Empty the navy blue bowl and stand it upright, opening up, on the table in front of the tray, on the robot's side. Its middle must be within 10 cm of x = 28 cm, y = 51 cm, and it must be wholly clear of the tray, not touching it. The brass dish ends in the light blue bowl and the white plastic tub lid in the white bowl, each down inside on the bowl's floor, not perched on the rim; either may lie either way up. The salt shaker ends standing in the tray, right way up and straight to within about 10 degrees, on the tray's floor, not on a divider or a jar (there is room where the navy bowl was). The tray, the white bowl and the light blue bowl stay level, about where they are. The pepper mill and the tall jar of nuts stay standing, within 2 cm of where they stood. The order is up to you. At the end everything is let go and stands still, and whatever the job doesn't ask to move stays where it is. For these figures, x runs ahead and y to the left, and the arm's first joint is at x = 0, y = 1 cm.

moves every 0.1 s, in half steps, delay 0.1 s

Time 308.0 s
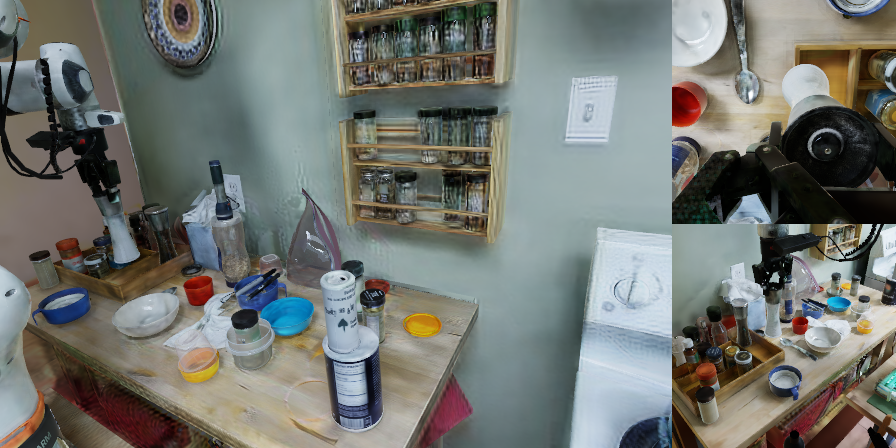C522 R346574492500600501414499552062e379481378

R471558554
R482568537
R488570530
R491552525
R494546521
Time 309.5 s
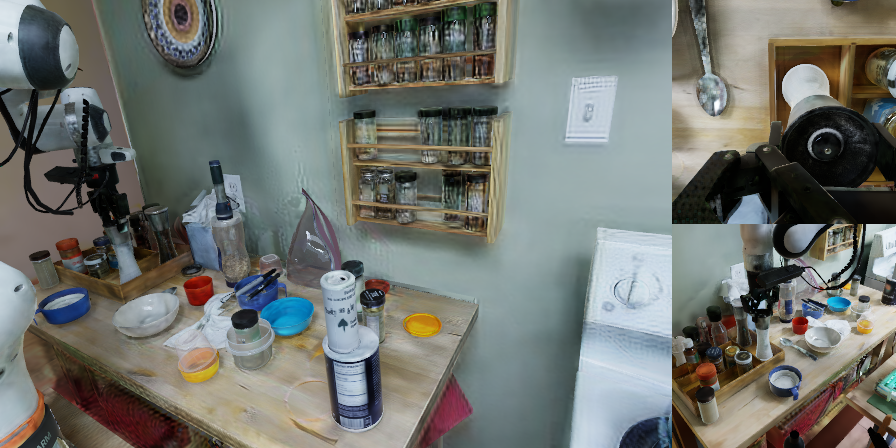C522 R343595498498600498415500552062e383489394

R497518510505502497490
R495514509
R495508509
R495506509505504497490
R498506508505504497490
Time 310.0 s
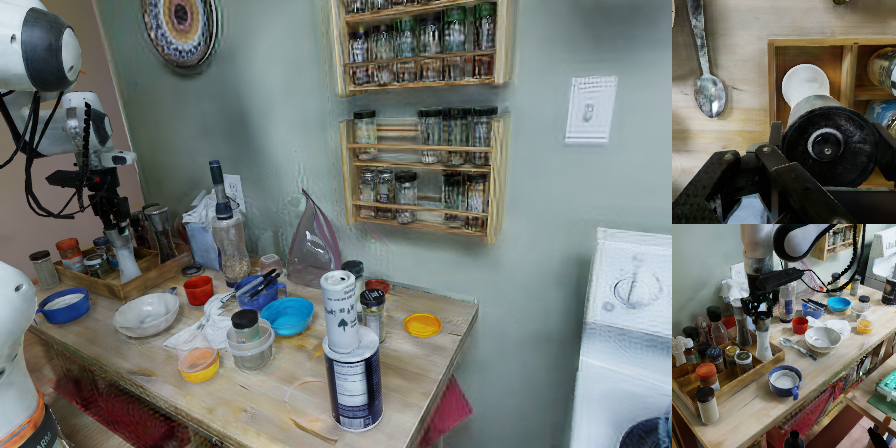C522 R342597498499600498414500552062e383490394

R498506508505504497490
R498504506
R497504503
R499502502
hold
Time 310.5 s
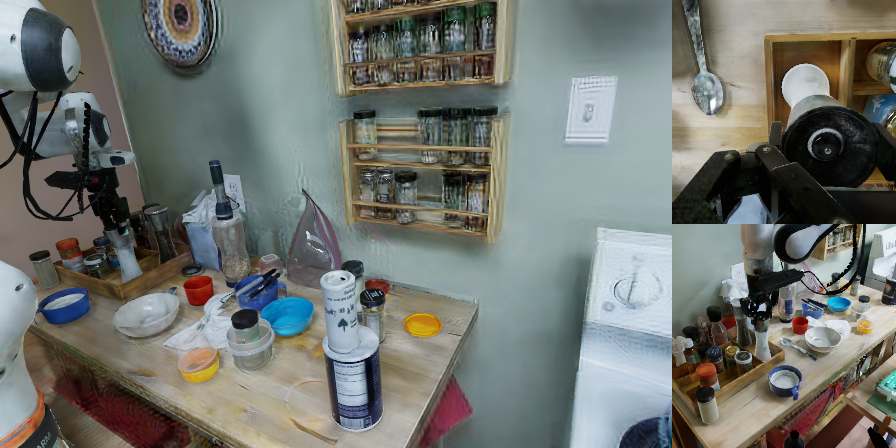C522 R342597499500600500415500553062e383490394

hold
hold
hold
R500502500500500500521
R500502500500500500521
R500502500500500500521
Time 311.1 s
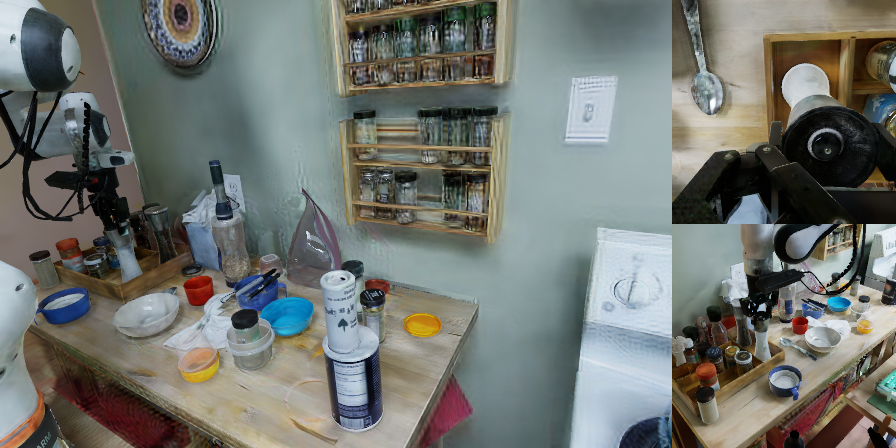C522 R342597499500600501415500553065e383490394

R501504498498500499514
R501504496
R501504496
R501504496
R501502496
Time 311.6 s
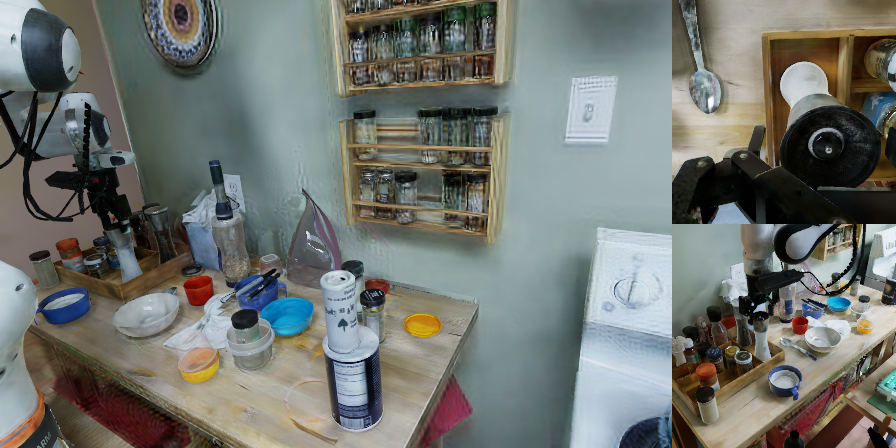C522 R342597499500600501415499553083e383490394

hold
hold
hold
hold
R499472498
R497446497
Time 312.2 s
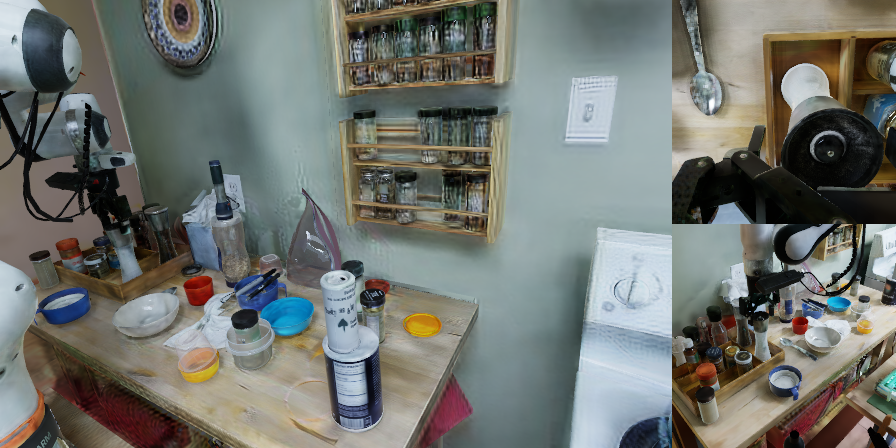C522 R342598499500600500415500553083e383490394

R477440479
R457440458
R436460435
R428478421
R430492413
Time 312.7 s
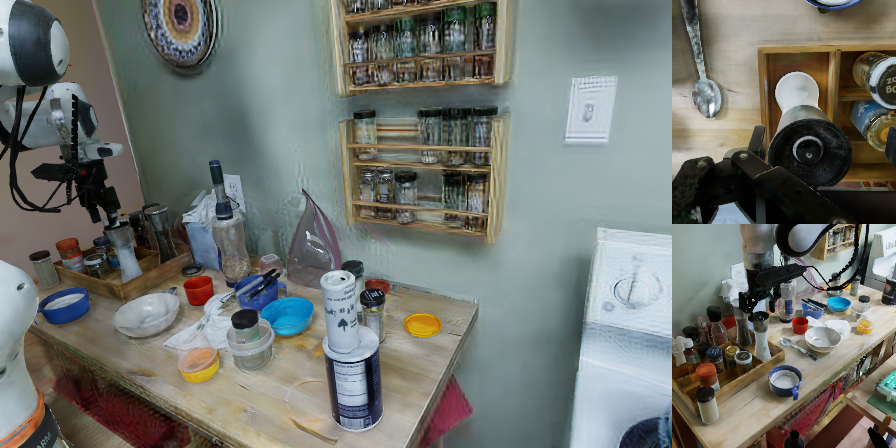C522 R335591494501600500415501553083e380487390

R435512417499500502460
R440528424501502504460
R444540431503502505460
R450554439503502505469
R456564447503502505479
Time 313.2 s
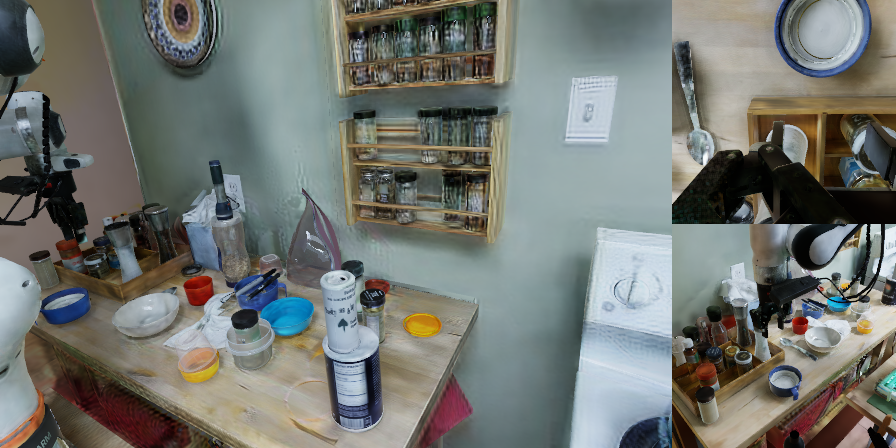C522 R323597481501600499415502552048e377485386

R464564455503502505490
R475550471
R478546480
R480542489
R479540492
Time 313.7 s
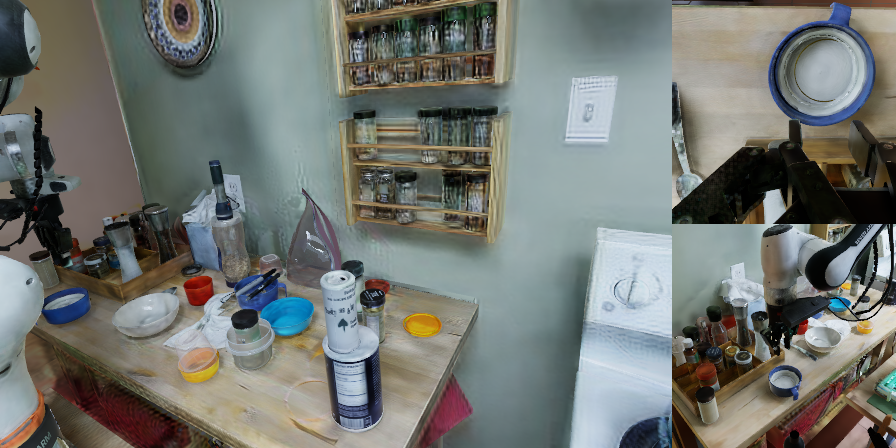C522 R318606474501600498415502553038e375485387

R481536493
R483530495
R488522499
R489518501
R489518501
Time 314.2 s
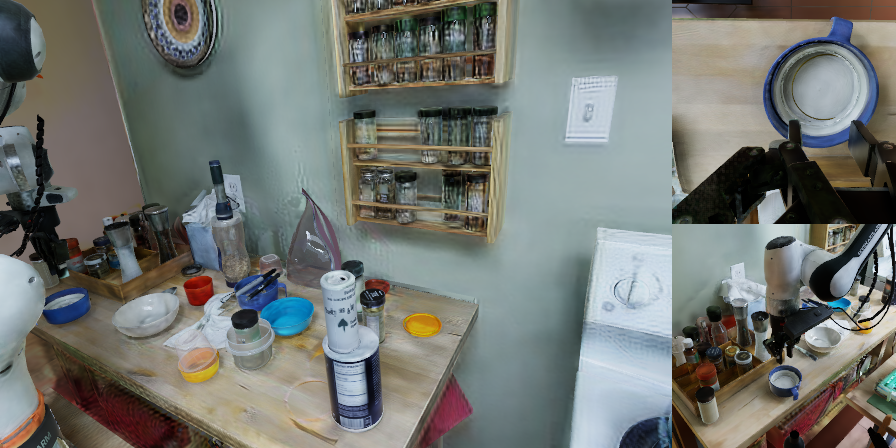C522 R316611472501600498415502553038e375486389

R487518501
R486520498
R488516499
R491512502
R495508505
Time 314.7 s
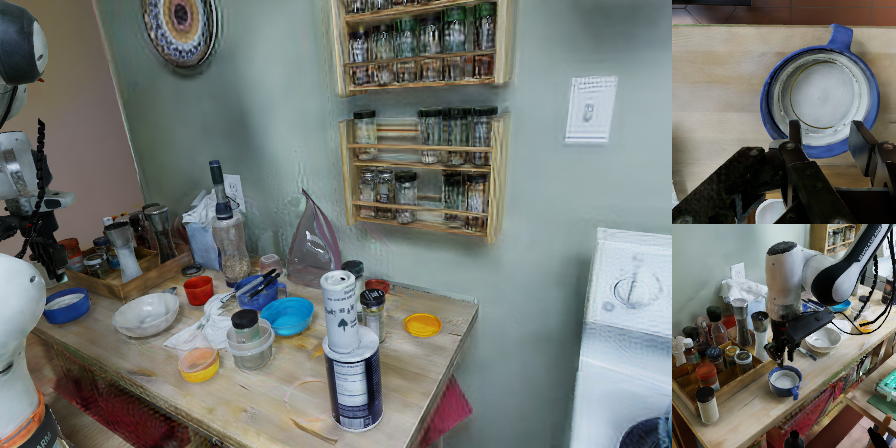C522 R315614470501600498415502553038e375487390

R496504507
R496504507
R494504507
R495504503
R498502501
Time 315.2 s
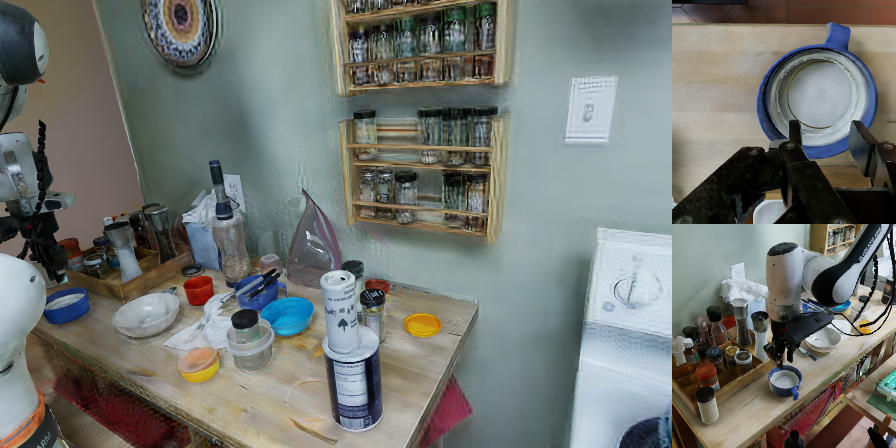C522 R314614471500600499415500553038e375487390

hold
hold
hold
hold
R499522498
R497544495
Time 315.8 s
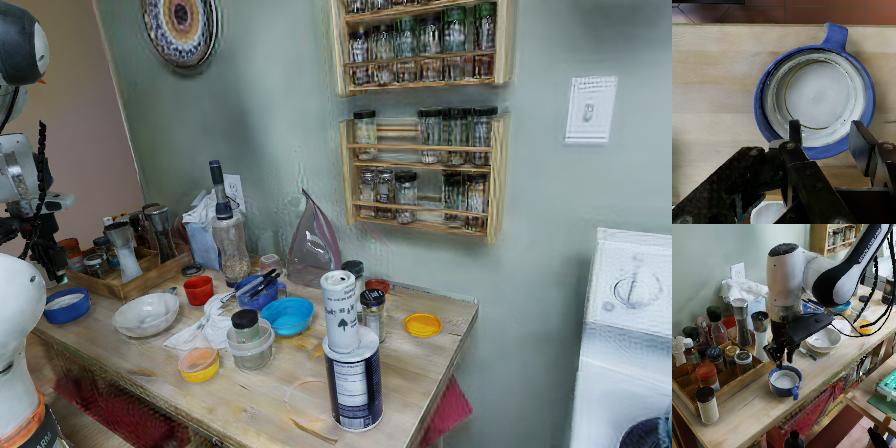C522 R314615471499600500415499553038e375488391

R496572493
R494592492
R493592494
R492578498
R494560500
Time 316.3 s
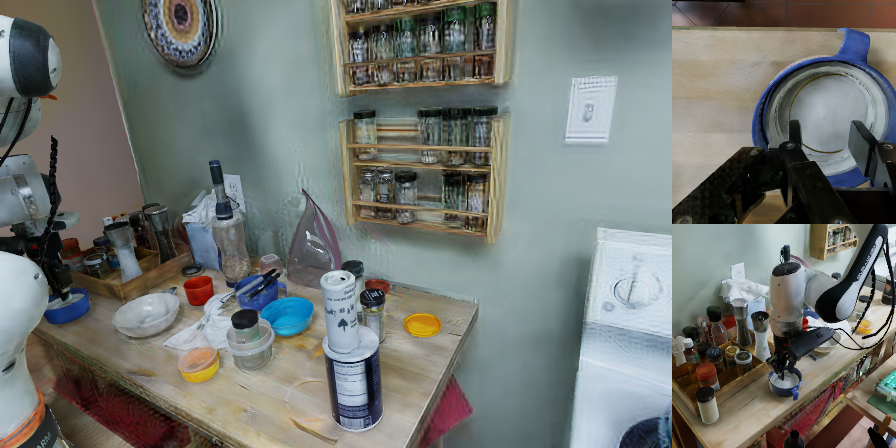C522 R314629469500600500415500553038e374492397

R495540505
R496526507
R495512509
R495504511
R495504509
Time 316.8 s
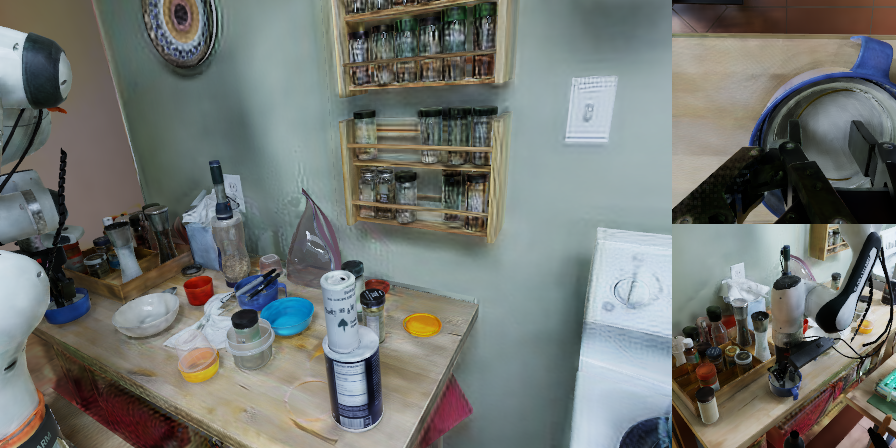C522 R314634469499600500415500553038e374495400

R495504509
R495504509500500500526
R495504509500500500526
R496504507500500500523
R498502506500500500513
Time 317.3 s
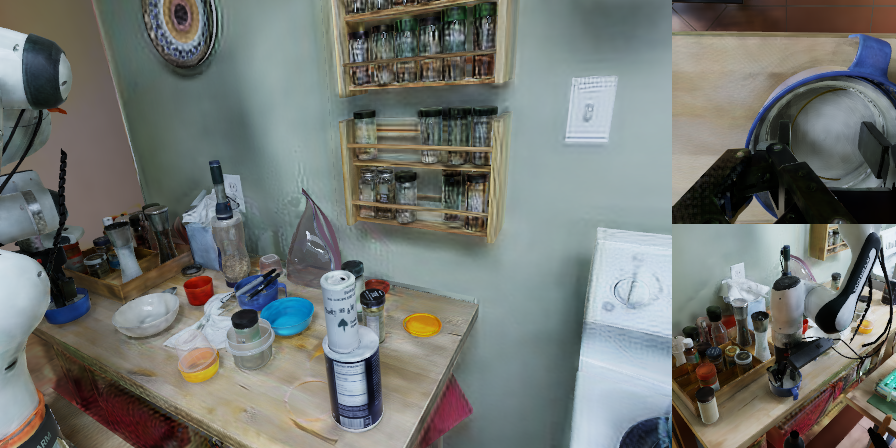C522 R314635470499600500415499553054e374495401

R499502502500500500510
R500502500500500500510
R501502498500500500510
R501502498500500500510
R501502498500500500510
R501502498498500499510
R501502498498500499510
R501482498498500499510
R501462498498500499510
R501438498498500499510
R501418496498500499510
R510400492498500499509
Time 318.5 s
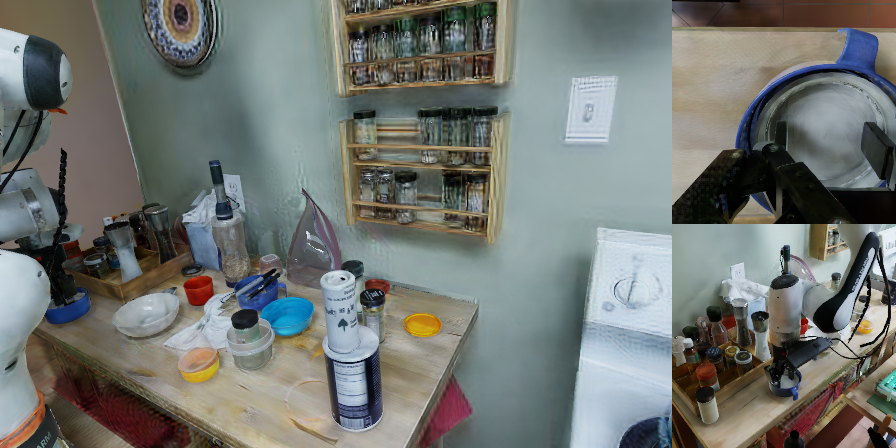C522 R312632471499600500416499554055e374494399

R520390487499498498509
R539386479499498498509
R553386473499498498509
R552406468499498498509
R549426465499496498509
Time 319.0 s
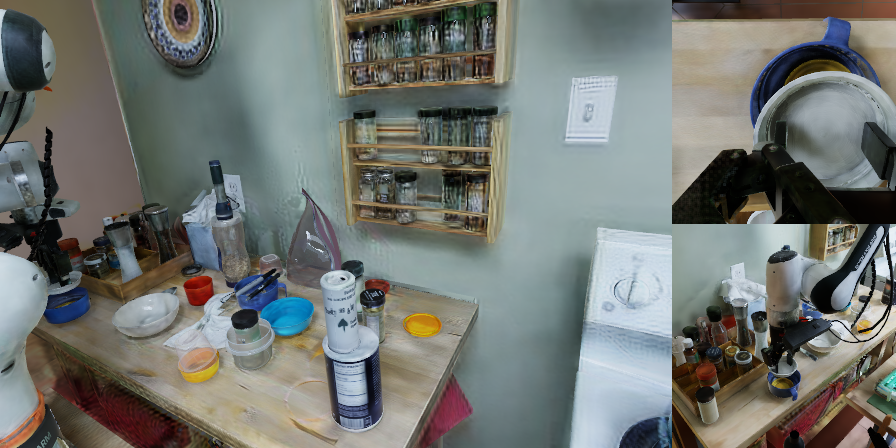C522 R315616473498600501416498555055e375488392

R534452466499496498508
R523470467497496497508
R516480469496496499508
R514484473496496499508
R513484474496498499508
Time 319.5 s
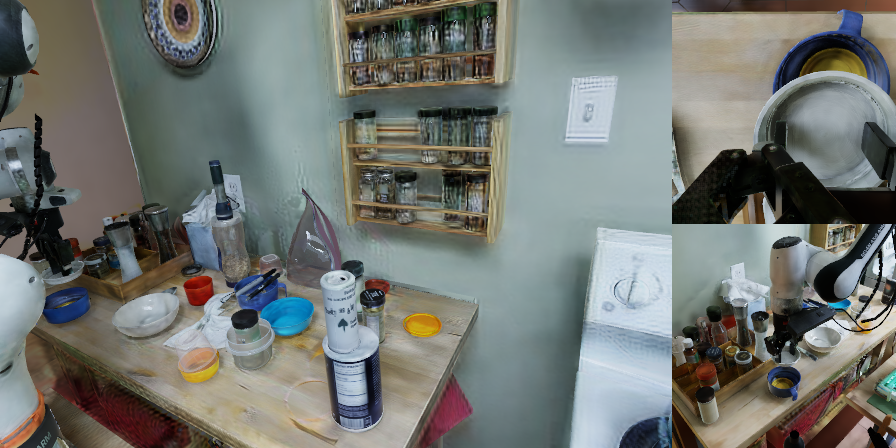C522 R318612472499600501416499554055e375485386

R512482476496498499508
R511482480498498499508
R508486486500498500508
R505492491501498498508
R503498495501500498508
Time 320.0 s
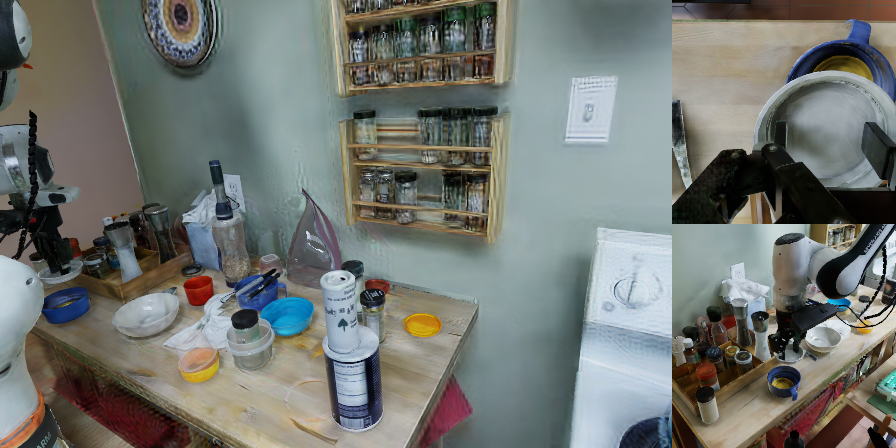C522 R320609468500600500415500553055e375483383

R500502500500500500508
R497504503499500502508
R497504505499500502508
R497504505499500502508
R495504505499500502508
R495504505499500502508
R495504505499500502508
R495504505499500502508
R495502505499500502508
R495502505499500502508
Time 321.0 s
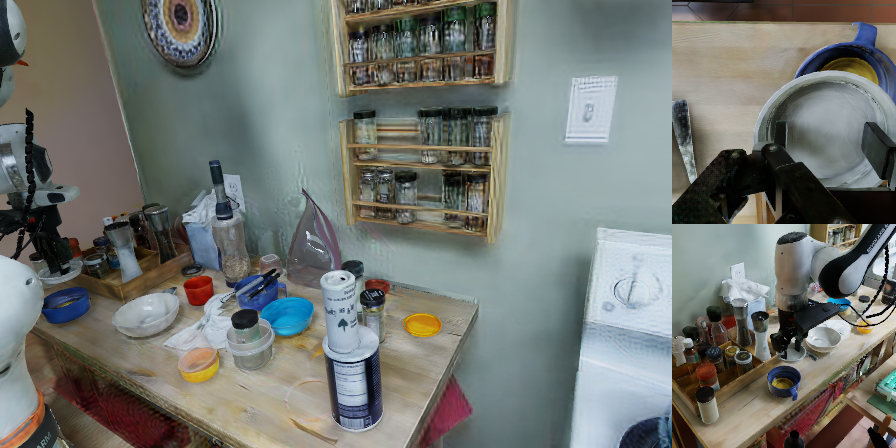C522 R320609468500600500415500553056e375483382

R497500505500500500508
R497500505502500501508
R497500503502500501508
R499500504502500501508
R499500502500500500508
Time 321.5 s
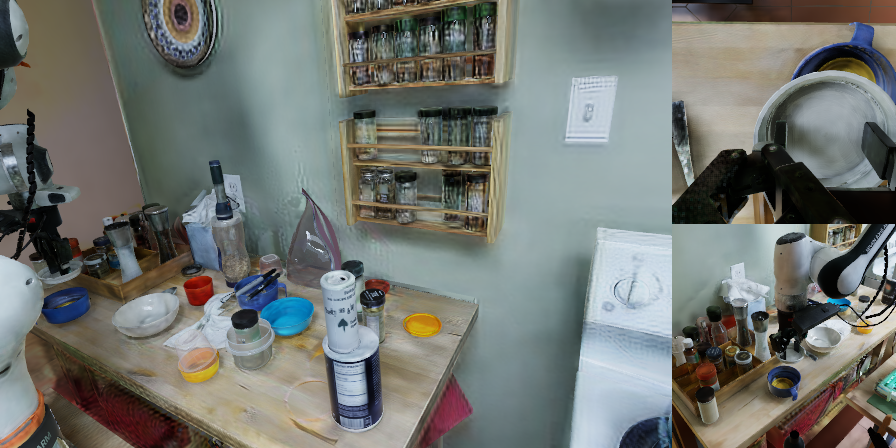C522 R320610468499600500415500553056e375483382

R499500502500500500508
R500500500500500500508
R500500500501500498508
R500500500501500498508
R523500492501500498508
R545500485501500498508
R573498476501500498508
R594496465501500498508
R602492459502500499508
R605488454505502497508
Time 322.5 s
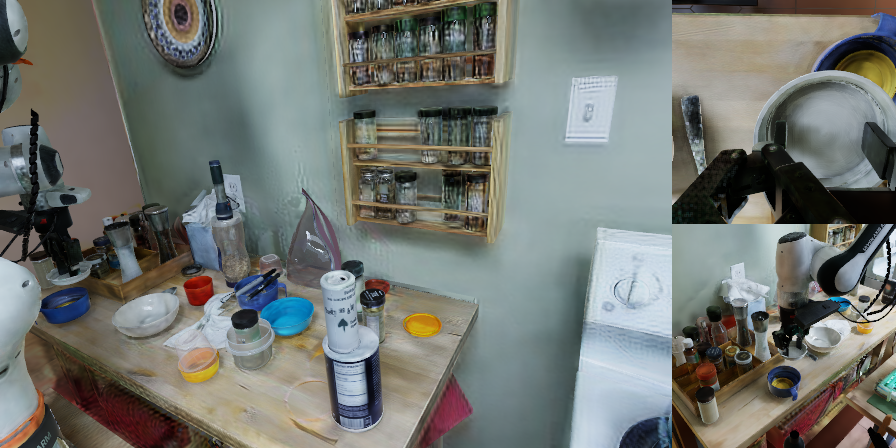C522 R329611467498600498415499553056e376482379

R606486452505502497508
R604486451505500495508
R606486452505500495508
R607488450505500495508
R602488451505500495508
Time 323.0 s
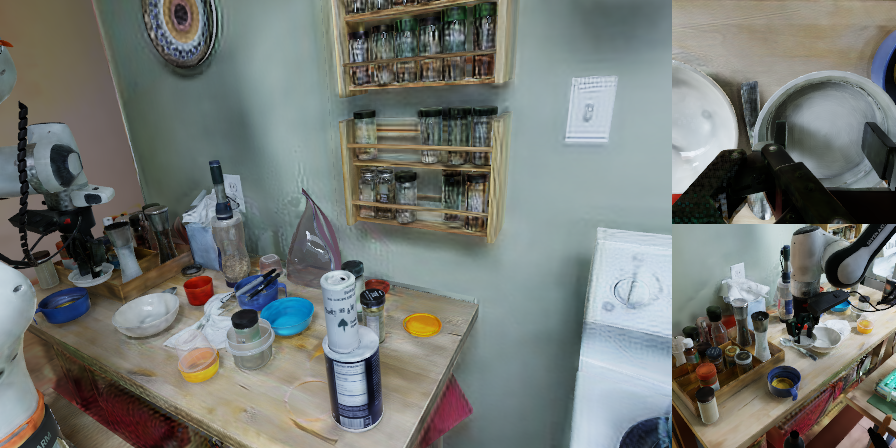C522 R344610462498600498415499553056e375478370

R602490451505500495508
R604490451505502495508
R600492452503502497508
R599504454503502497508
R595516455503500497508
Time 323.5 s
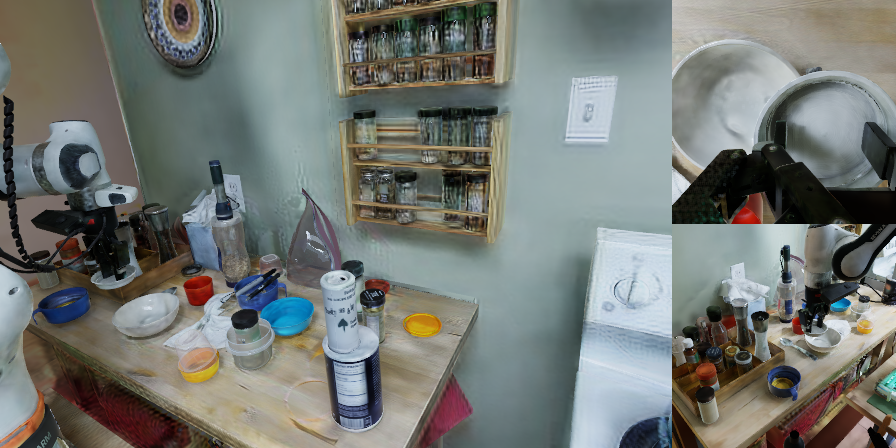C522 R363610455498600498415500553056e374476362

R588526457505500497508
R566548464502500499508
R548568469502500499508
R531578477502500499508
R521580485501500498508
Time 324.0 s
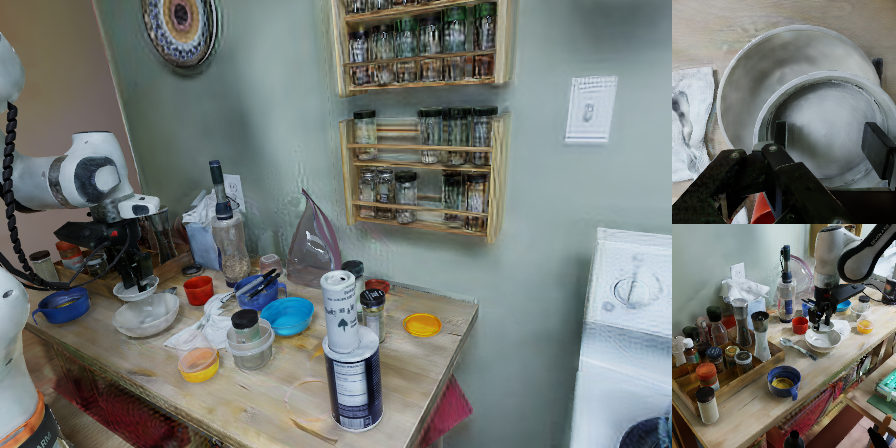C522 R374618450499600500415499553056e376476363

R513574489501500498508
R508564494501502498508
R505550495501502498508
R505540495501504498508
R507532496501504498508
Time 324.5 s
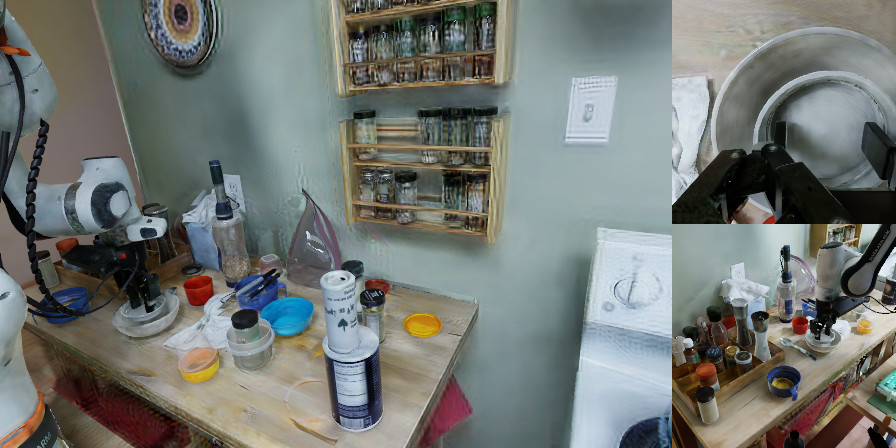C522 R375629450499600500414499552056e381479372

R509526496501504498508
R509524498501502498508
R507522498501502498508
R507522498501502498508
R506520500501504498508
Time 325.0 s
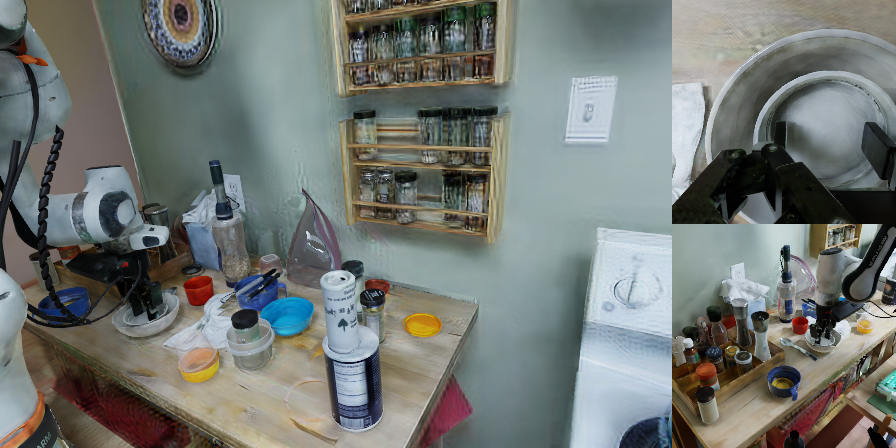C522 R375632449499600500414499552056e383480375

R506514500501504498508
R504508501501504498508
R504504501502502499508
R504502501502502499508
R504502501501502498486
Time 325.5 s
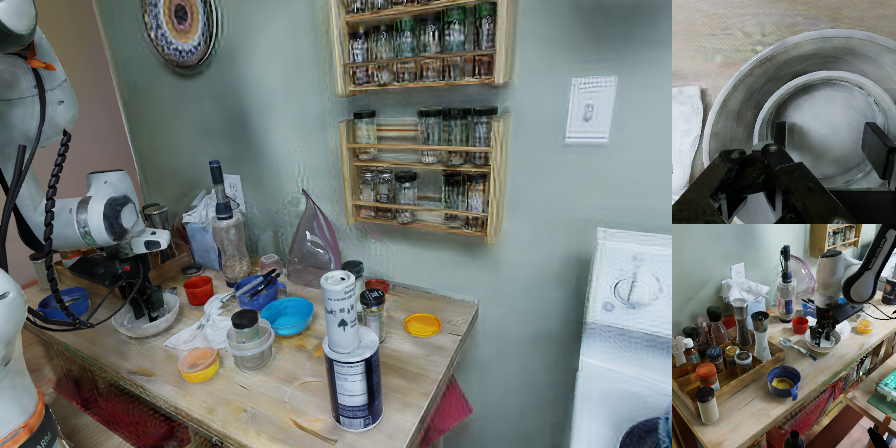C522 R375634449499600500415499552056e384481377

R502502499501502498486
R502502499501502498486
R501502498500500500492
hold
hold
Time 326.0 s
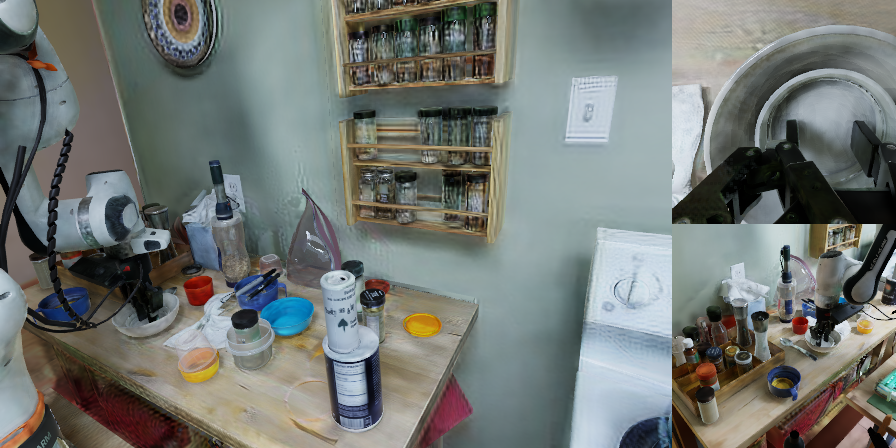C522 R376634449500600500415500553041e384481377

R500500500
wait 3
R500474500
R500448500
R496404501
R492366500
R470364504499498496481
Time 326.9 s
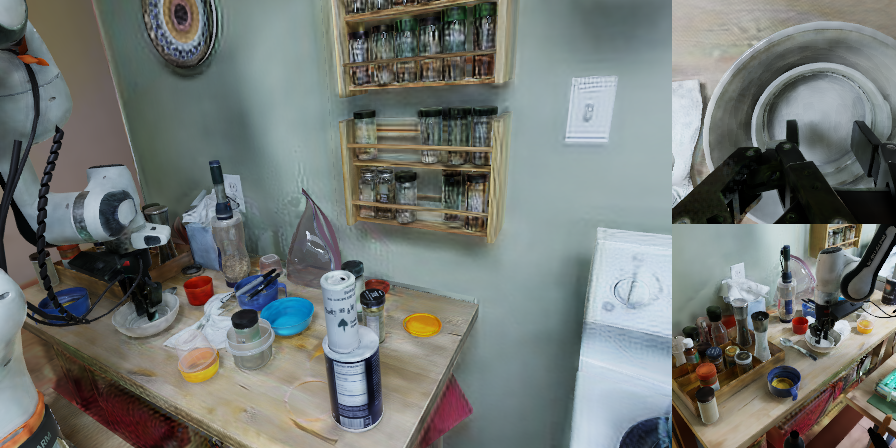C522 R375628451498600500416498554041e381479372

R448378507499496496481
R424420507499496496484
R408456511498498499494
R404482512
R403496515
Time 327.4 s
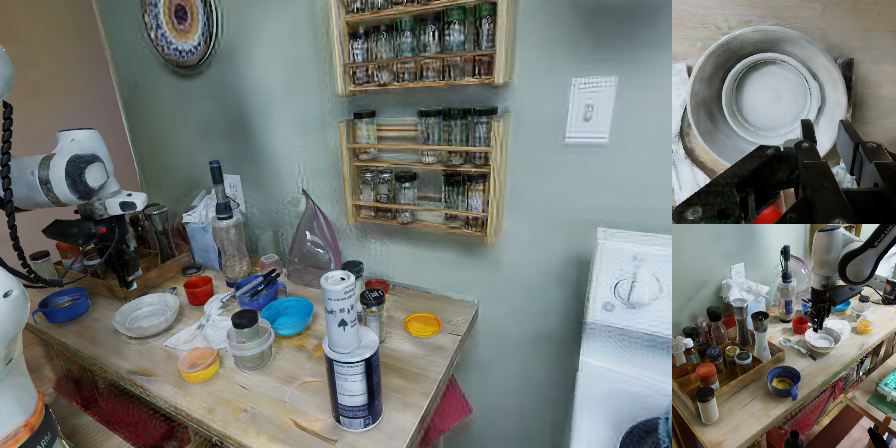C522 R365613454500600503414499551022e374476361

R403504522494502500500
R404510526494502500500
R403512530494500500500
R401512530494502500500
R403512530494502500500
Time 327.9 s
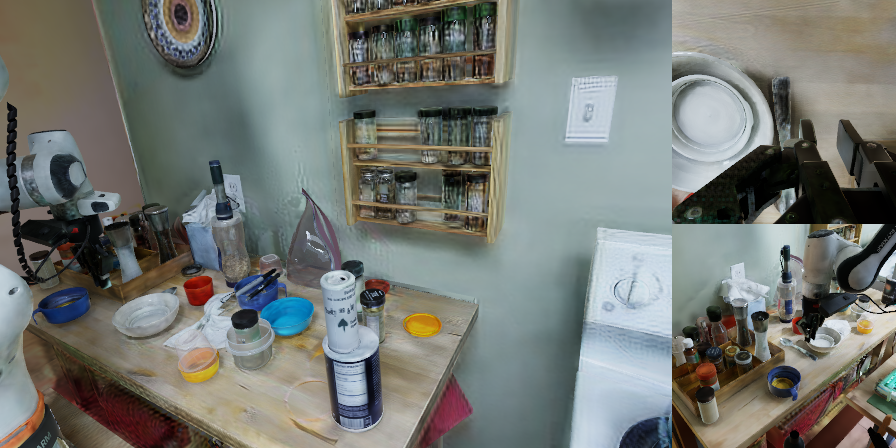C522 R348614459500600503414498551022e374477367

R403512530492502500500
R403512530492502500500
R409510530494502500500
R430508523494502500500
R441506519494502498500
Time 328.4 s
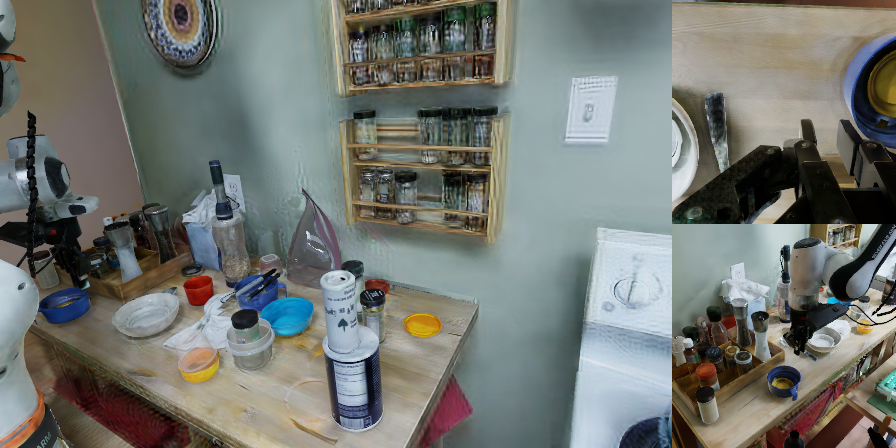C522 R330616464499600503414498551022e376481378

R450504516495502497500
R455502515495500497500
R460502512
R468500510
R480500507
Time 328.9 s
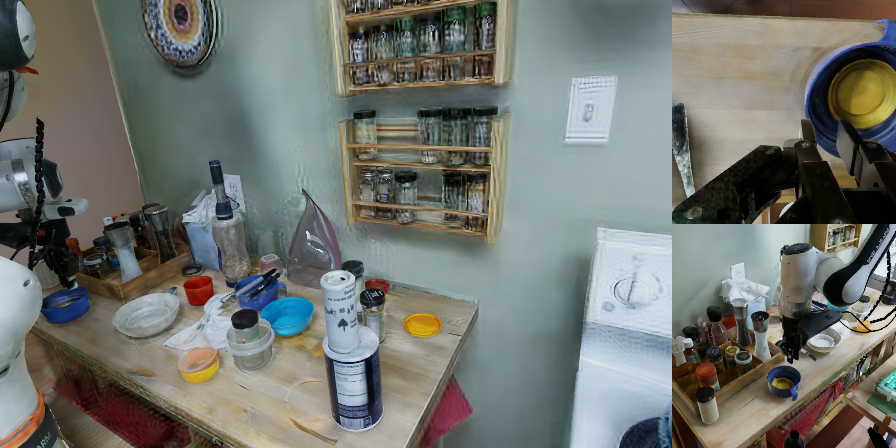C522 R322617467498600502414497551022e376484385

R484500506
R484498504497502495500
R482498506497502495500
R480498505
R484498504497502495500
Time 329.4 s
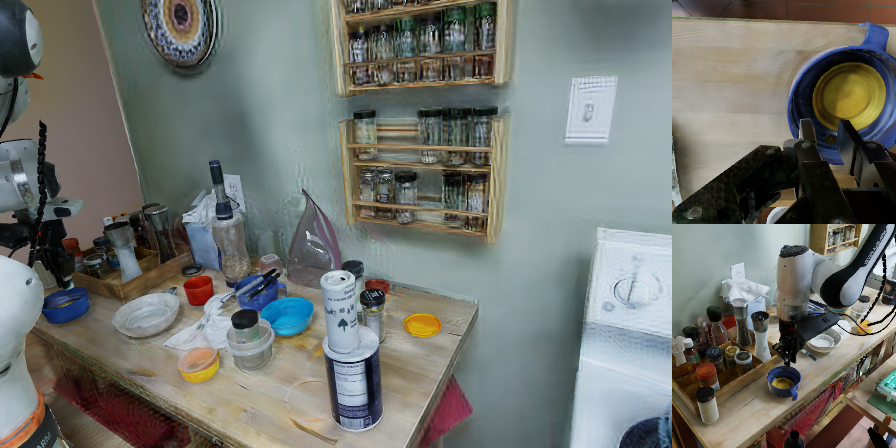C522 R320617468498600502414497551022e376485387

R489498501497502495500
R496496501497502495500
R498496499497502495500
R500496500497502495500
R500496500497502495500
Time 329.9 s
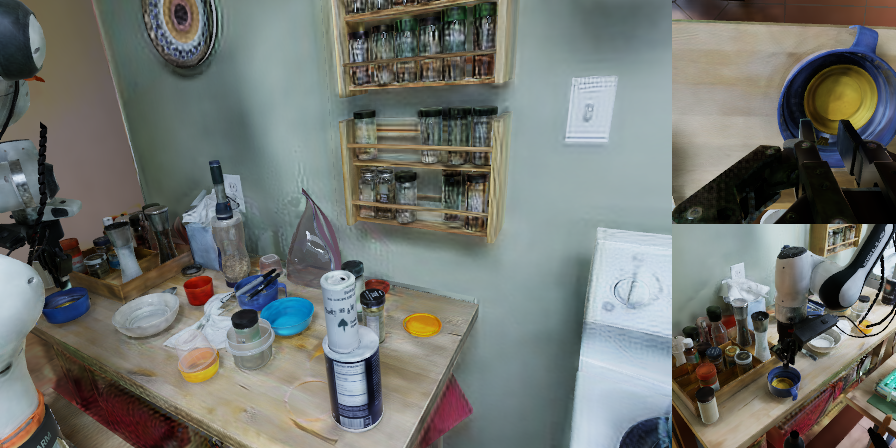C522 R318618469498600501414498551022e375486388

R498496499
hold
hold
hold
hold
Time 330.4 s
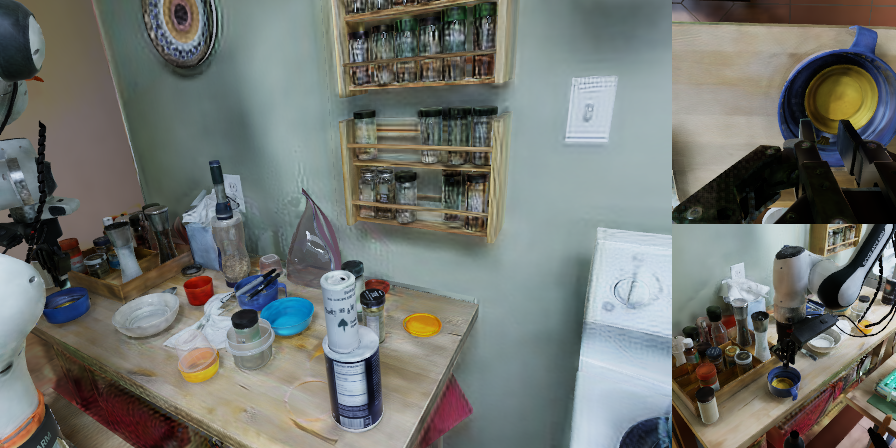C522 R318617469500600500414500552022e375486389

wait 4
R499522498
R497546497
R495566497
R490578497
R489576501
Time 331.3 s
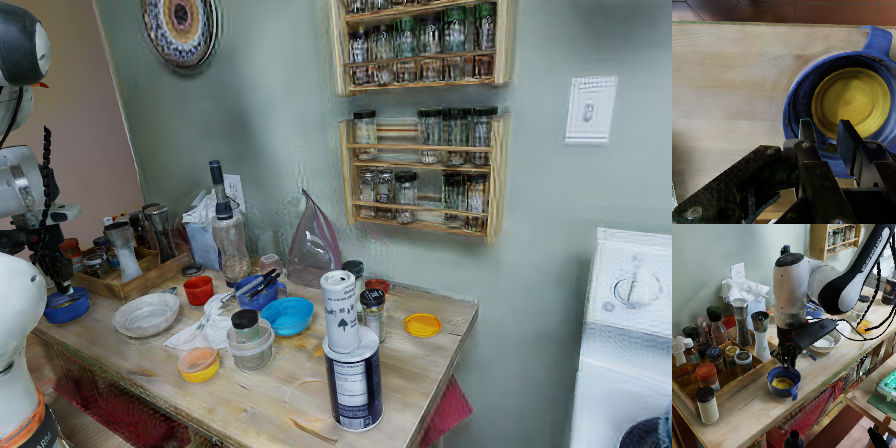C522 R318624468502600500414502551022e375489392

R491570502
R490556506
R490544508
R490534508
R490528508
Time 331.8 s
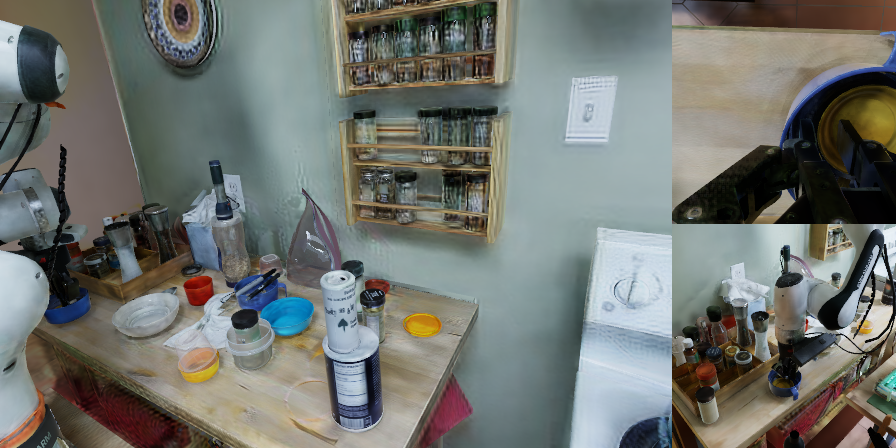C522 R318635467502600499414502551022e375494399

R492516506
R492508506
R495506503
R495504503
R495504503
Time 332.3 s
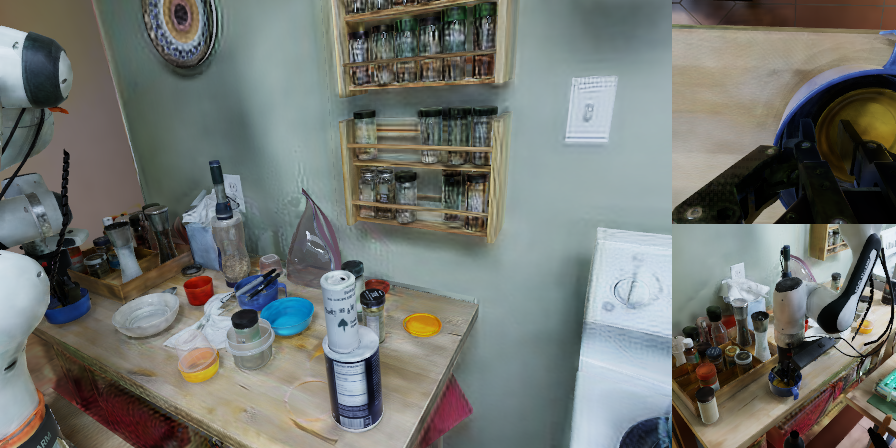C522 R318636468501600499414501551022e374495400

R496504501
R498504499501502502478
R499504498499502502478
R499504496500502500481
R500504494498500499488
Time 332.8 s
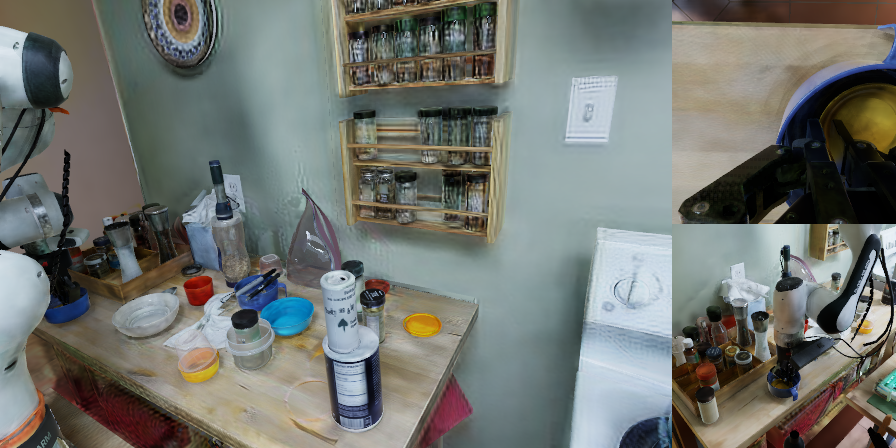C522 R317636469500600501415500552011e374495400

R500504494498500499489
R502504494498500499489
R502504494
R502504494
R502504494
R502504494
R502494492
R505482491
R507460489
R507440489
R509410488
R514386485498500499491
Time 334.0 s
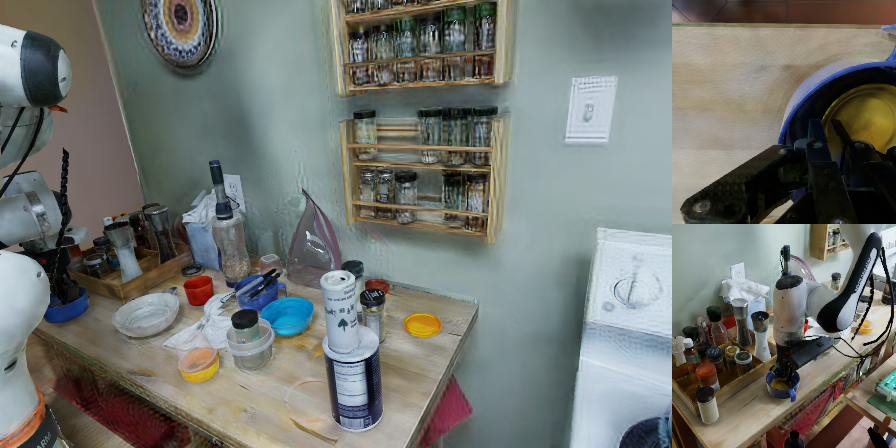C522 R316634469499600501415499553008e374494399

R525370484499498498493
R534362482499496498495
R537380479497496495495
R537402477497496495495
R528436474
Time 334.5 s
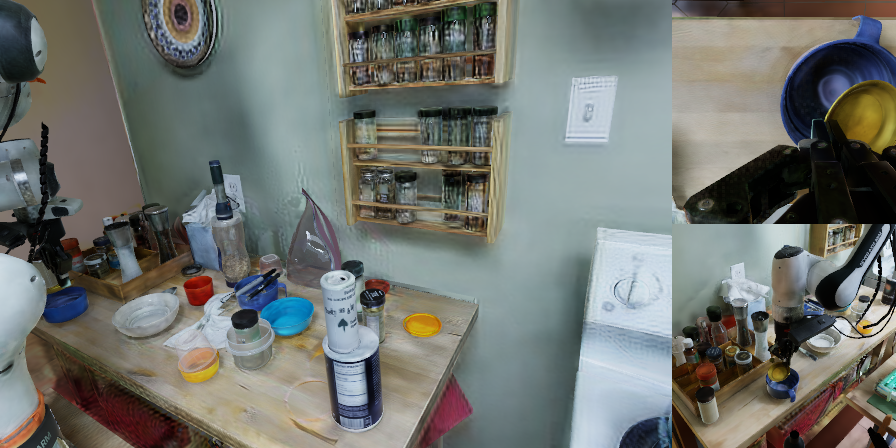C522 R318616471499600502416498554005e375486389

R519462474
R515476475
R510482478
R509480482
R508480486
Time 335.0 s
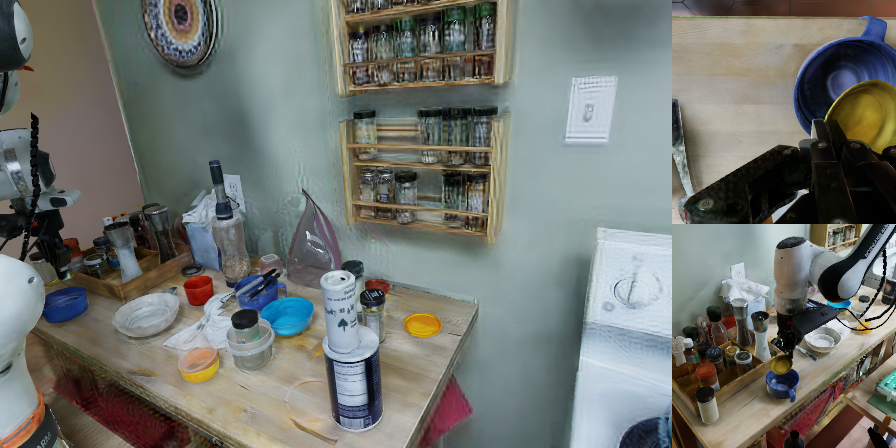C522 R320612469500600500415499553005e375484383

R506482491
R503490495
R501496496
hold
R499504502
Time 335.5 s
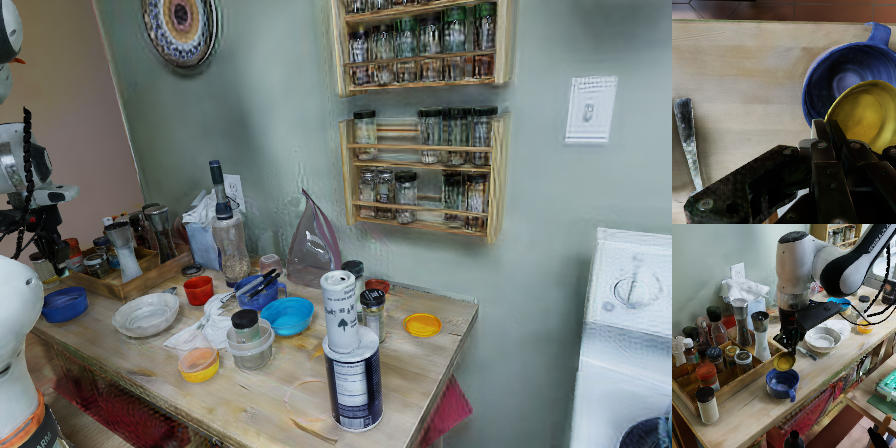C522 R321609467501600500415500552005e374482381

R499504504
R499504504
R497502503
R497502503
R497502503
R497502503
R497502503
R497502503
R497502503
R497502503
R497502503
R497502503
R497502505
R497500505
R497500503
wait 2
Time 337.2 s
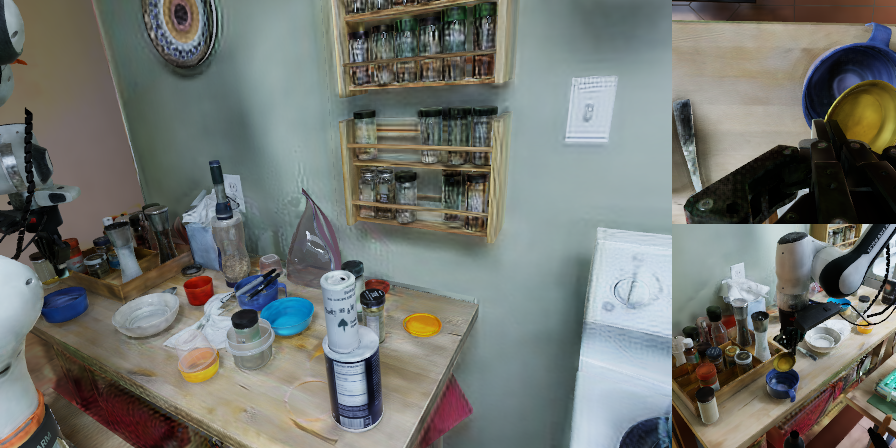C522 R321609467500600500415500552005e375482381

hold
R524498496
R546498491
R574498485
R597496476
R608492469
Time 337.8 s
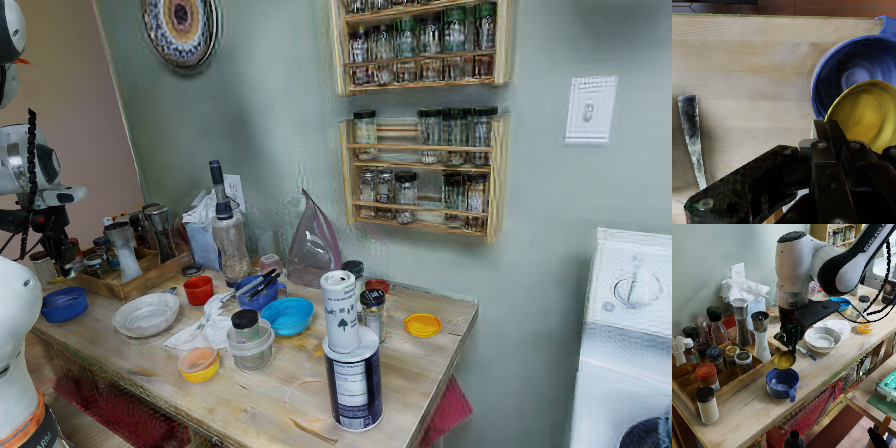C522 R326610468499600498414500552005e375482380

R611488463505502497495
R612484461505502497495
R610484461505502495495
R610486459505500495495
R610488459505500495495
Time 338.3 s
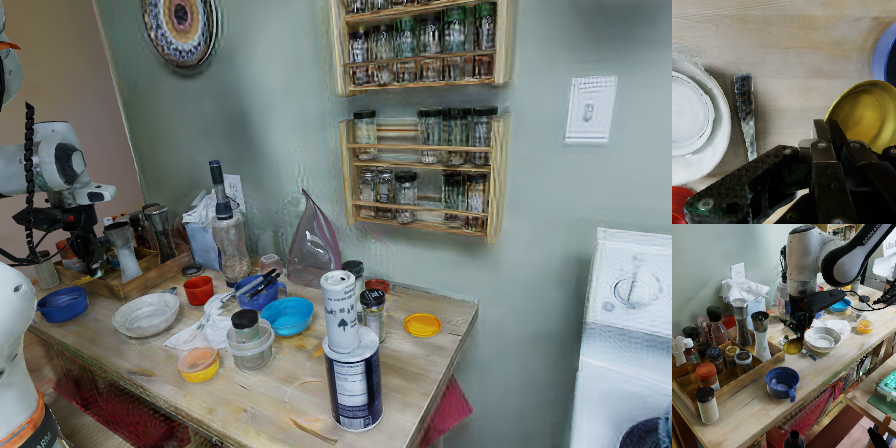C522 R346610464497600498415499552005e376479372

R608488460505500495495
R608488460505502497495
R606488460
R603490461
R603490461
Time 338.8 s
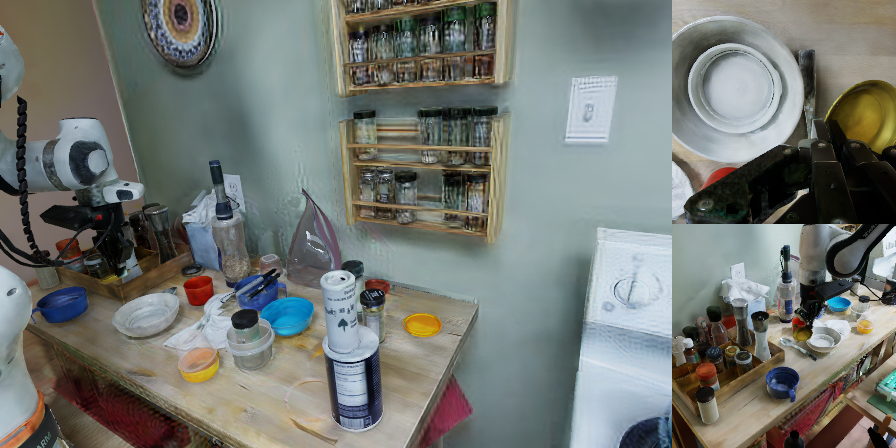C522 R364609460497600499415498553005e376477364

R603490461
R601490463
R599490462
R599490462
R597492462
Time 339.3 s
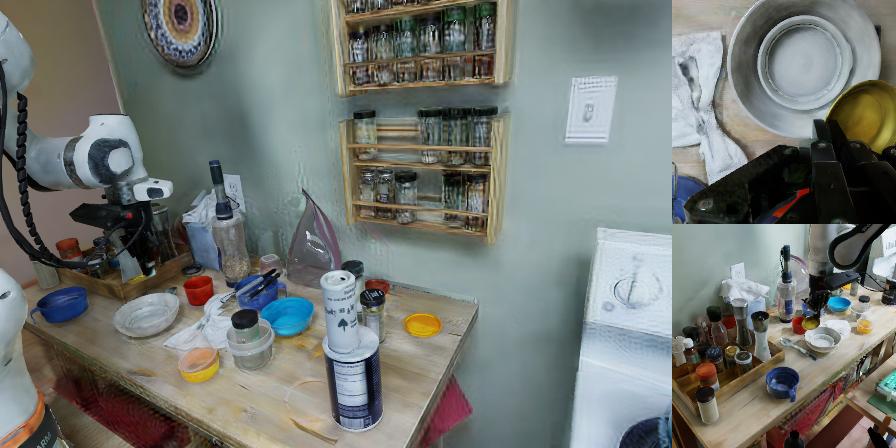C522 R381608457497600500415498553005e377476361

R597492462
R597492462
R595492463
R595494463
R595496463
